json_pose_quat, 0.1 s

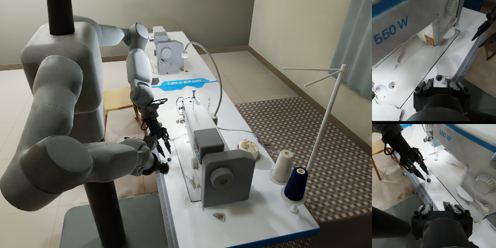R 271 -147 79, 33 52 -79, 85 -53 0, 32. L 307 7 29, 31 -45 -84, -82 -57 1, 36. Camera 191 -940 857, 17 80 -57, 98 -21 0
{"right": {"position": [0.271, -0.147, 0.079], "rotation": [0.158, -0.826, -0.461, -0.285], "gripper": 0.032}, "left": {"position": [0.307, 0.007, 0.029], "rotation": [0.134, 0.851, -0.442, 0.251], "gripper": 0.036}}

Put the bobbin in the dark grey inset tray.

{"left": {"position": [0.310, 0.006, 0.026], "rotation": [0.133, 0.851, -0.441, 0.251], "gripper": 0.035}}
